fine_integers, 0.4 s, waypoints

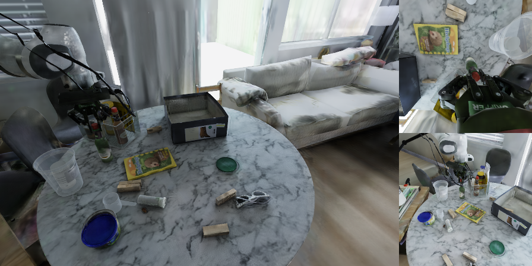R 495 133 161, 0 0 -100, -87 49 0, 28. Camera 216 -545 561, 67 48 -56, 58 -82 0
49461,13347,16150,15815,-27100,27,2787

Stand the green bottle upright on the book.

49715,13021,18961,15581,-27188,17,0
